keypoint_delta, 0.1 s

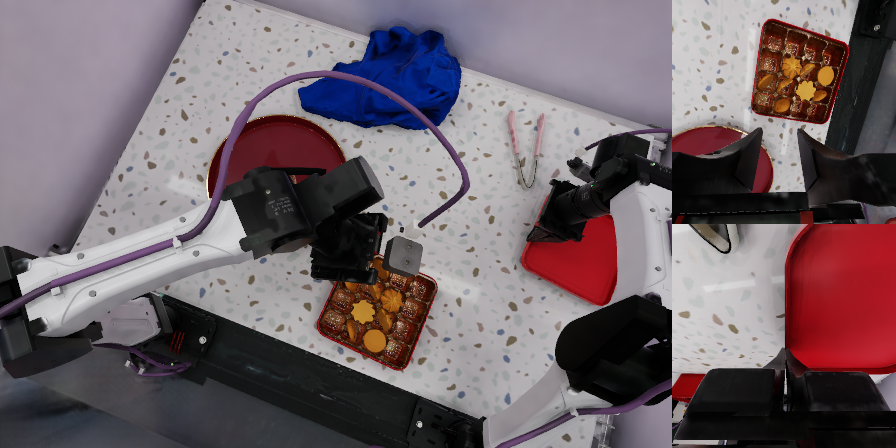R 396 720 136, -4 100 1, 88 4 -47, 2. L 21 590 68, 51 83 -24, -22 -14 -97, 49. Camera 757, 0 98 21, 100 0 0

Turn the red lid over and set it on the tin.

R491411476490489556478495556 L490506514515474477480513479
